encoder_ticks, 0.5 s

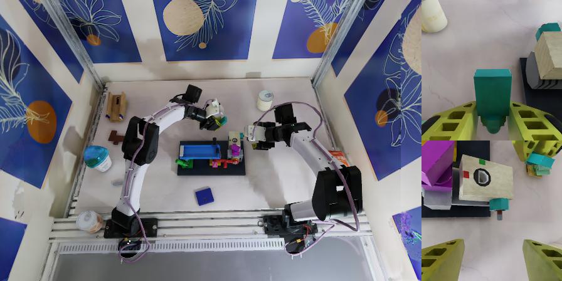R joints 8 80 55 -34 -25 -79, 326 -189 126, 39 49 -78, 90 -5 43, 55. L joints -27 133 106 -31 46 51, 431 -52 81, -1 -81 -59, -100 1 1, 25. Camera -169 -15 949, 51 1 -86, -2 -100 -2
2143,2959,2669,1665,1761,1153,55,1739,3565,3251,1699,2577,2626,25

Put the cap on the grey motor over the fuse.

2106,2948,2719,1537,1715,1250,56,1666,3305,3039,1850,2398,2660,0
